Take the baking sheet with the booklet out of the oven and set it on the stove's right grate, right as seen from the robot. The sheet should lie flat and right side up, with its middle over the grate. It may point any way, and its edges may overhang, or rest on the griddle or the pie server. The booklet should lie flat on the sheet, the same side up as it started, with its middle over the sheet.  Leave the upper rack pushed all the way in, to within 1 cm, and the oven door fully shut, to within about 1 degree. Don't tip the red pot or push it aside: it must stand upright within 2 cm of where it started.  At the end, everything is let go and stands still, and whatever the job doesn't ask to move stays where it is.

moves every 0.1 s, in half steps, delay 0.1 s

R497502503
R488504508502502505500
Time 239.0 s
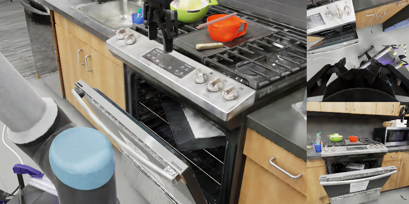C531 R508585454502600501541500409085

R475510517503502512500
R459516528504504521500
R445520539504506526500
R431520546505510533500
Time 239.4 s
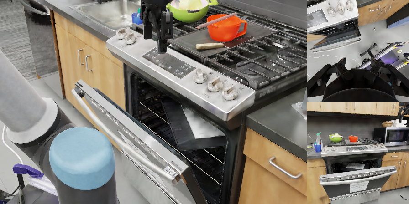C531 R503587458494600503539505408085

R417518553504512539500
R405514556504516545500
R393510562500518550500
R386504563498520554500
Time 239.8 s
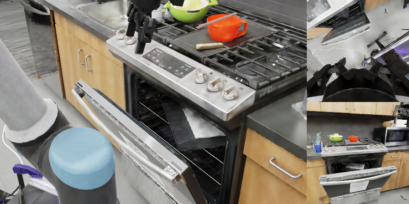C531 R488590468470595507529516406085

R380496567494522558500
R378488568490526561500
R376478572484528565500
R378470573479530567500
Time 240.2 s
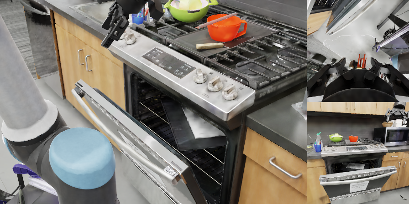C531 R467588480439578511507519402085

R383462575473532569500
R392460581467534569500
R403458586463536569500
R414458591458536569500
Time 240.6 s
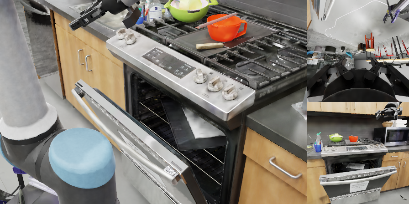C531 R446581494414548516482500402085

R425462596454536569500
R435470600449536565500
R447482603445536563500
R457494606444536561500
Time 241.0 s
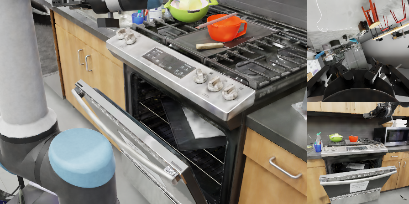C531 R433575512405515528468461413085

R469508609443536560500
R477522606442536555500
R483538602442534551500
R488552595444534547500
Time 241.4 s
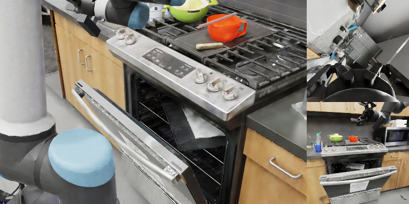C531 R427575529411496546471427438085

R492564591446532544500
R496572582449532541500
R499580572453530536500
R500584559455530532500
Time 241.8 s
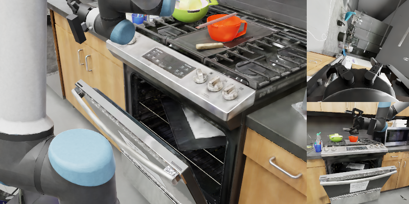C531 R426587548427492568488404475085

R501584551459526528500
R501580542463524523500
R503574532468522518500
R503566523473518516500
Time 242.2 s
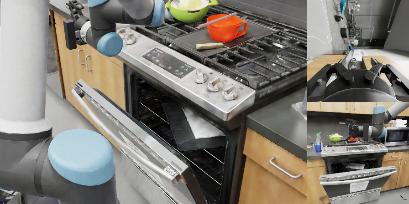C531 R426601557441499580503400500085

R502556516479514513500
R500544511484510511500
R499528506489508504500
R499514502495504502500
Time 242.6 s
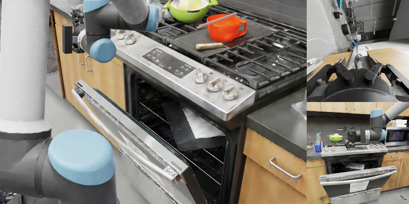C531 R427610560448505585510401512085

R500506500
R498506499
R498506499
R498506499
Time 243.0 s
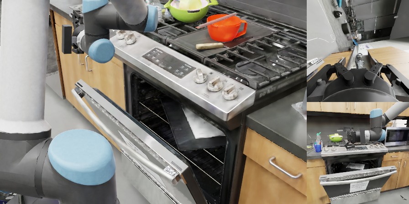C531 R427611560449505586511401513085

hold
R500508500497502503500
R502526505490506507500
R504552511481514509500
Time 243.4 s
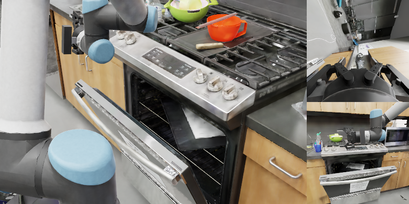C531 R427612560449506586512402514085

R505582513472522514500
R508606512464530517500
R510628507459536519500
R514646498453542516500
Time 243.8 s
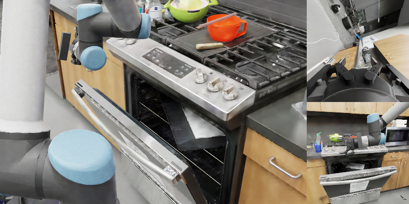C531 R428627562462518590524407529085

R517658481452546514500
R522664466452550509500
R526662450456550505500
R530654437459552499500
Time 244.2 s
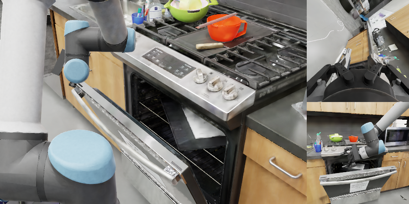C531 R432656558486544589542421545085

R533642425462550496500
R532624418467548492500
R532604418473542488500
R530582423478536486500
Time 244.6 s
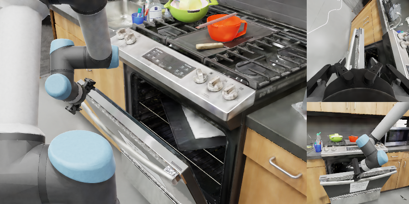C531 R438681545514563576555431547085

R527562435484528486500
R520542450488520488500
R514524469492512492500
R506510487497506497500
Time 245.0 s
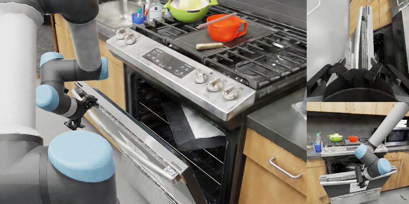C531 R442691533532568566557431545085

R502504496
hold
hold
hold
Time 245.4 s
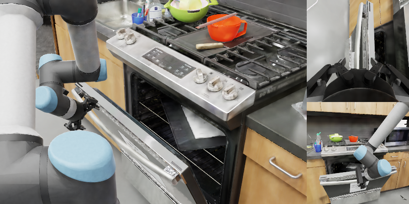C531 R443692532534568565557430544085

R501512503500500500460
R505522509500500500460
R505524509500500500460
R507520514500500500472
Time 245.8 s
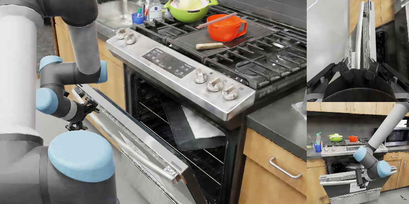C531 R443694533534568565557430544061

R510520517500500500488
R509514515
R509514515
R510516517
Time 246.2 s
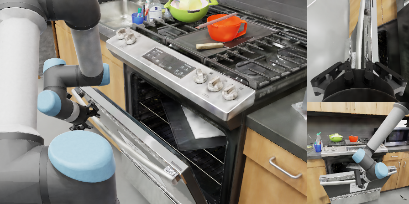C531 R444698535534568565557430544041

R511520520
R511520520
R511520520
R513520521
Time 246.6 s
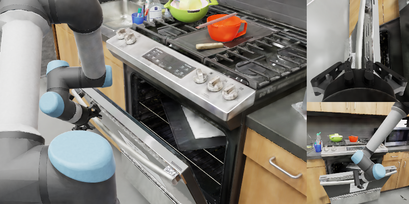C531 R446701539534568565557430544041

R513520521
R512522523
R509516515
R506510511
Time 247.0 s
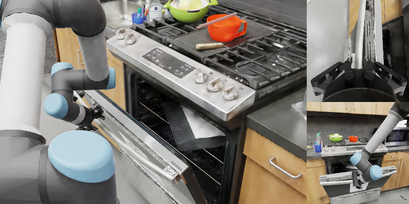C531 R448705542534568565557430544041

R505508509
R502510505
R496510498
R492508494501500498500
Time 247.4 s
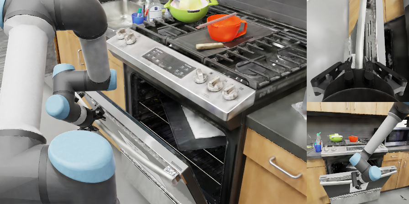C531 R448706543534568565557430544041

R491510491
R489512491503500497500
R486514487503498497500
R481518483504498495500
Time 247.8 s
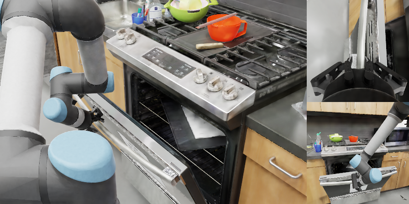C531 R446708542535567566556429543041

R480520482502500495500
R481518483
R483518484502500496500
R481518485504498495500
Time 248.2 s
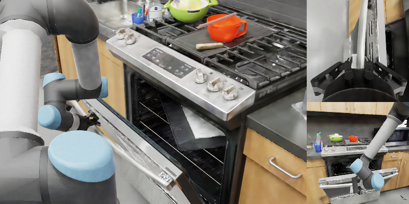C531 R443711540536565567554427541041

R478522481505498494500
R484516486
R485518485502500496500
R485518485502500496500
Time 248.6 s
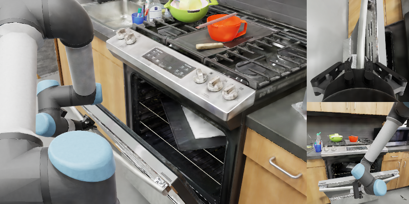C531 R440714537538562569551424540041

R480522482502500495500
R479522484502500495500
R483516488
R485516489503500497500
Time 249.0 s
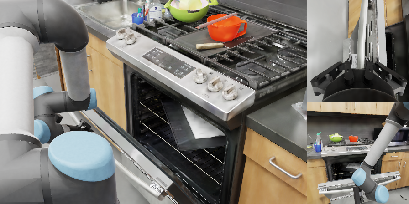C531 R437717535540560570549422539041

R485518489503498497500
R481522485504498495500
R480522482504500495500
R480522482505500494500
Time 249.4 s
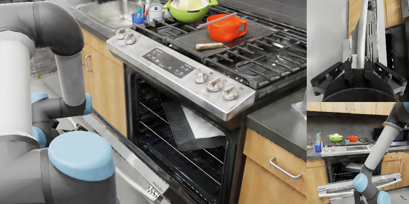C531 R434720533541557571547420537041

R488516488
R487516490
R487518490502500496500
R482524486504500495500
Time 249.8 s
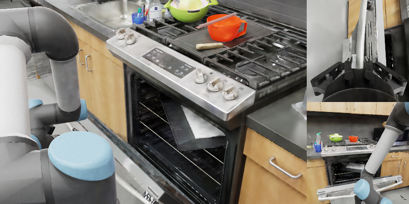C531 R431723530542554573545418535041

R482524486505500494500
R481524485504500495500
R481524485502500495500
R482524486504498495500
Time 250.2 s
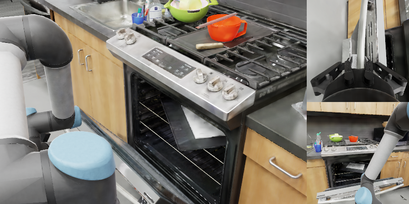C531 R428728528544551574542416533041

R482524487504498495500
R483526488504500495500
R482526486502500495500
R484526486502500495500
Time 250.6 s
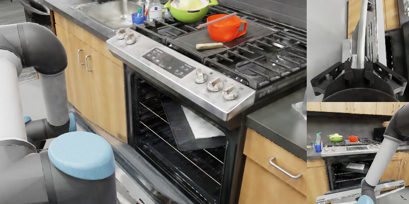C531 R425731526545548575540414531041

R482524486504498495500
R485522489504500495500
R485522489504500495500
R485524489502500495500
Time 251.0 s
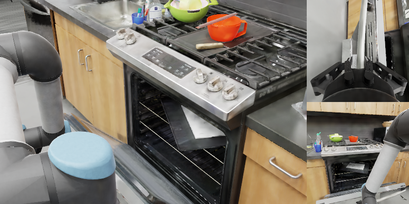C531 R422736523546545577537412529041

R483526488504498495500
R483528488504498495500
R483528488504500495500
R484528486502500495500
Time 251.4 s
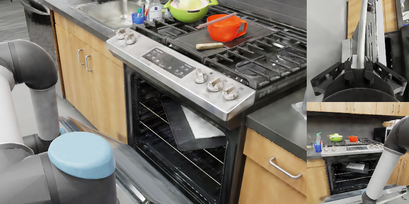C531 R419741521547541578534410527041

R487522490502500495500
R487524490504500495500
R487524490504500495500
R485528489504500495500
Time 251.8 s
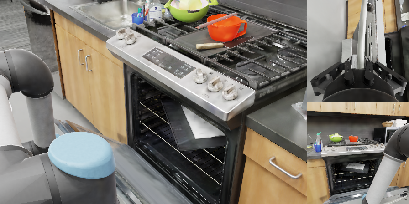C531 R417745519549538579532408525041

R485528489502498495500
R485528489505498494500
R485528489505498494500
R491518491
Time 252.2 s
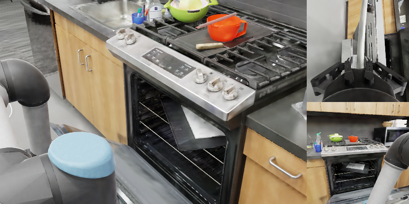C531 R414750517549534580528407522041

R492518494
R491520491502500496500
R487528490502500495500
R487530490505500494500
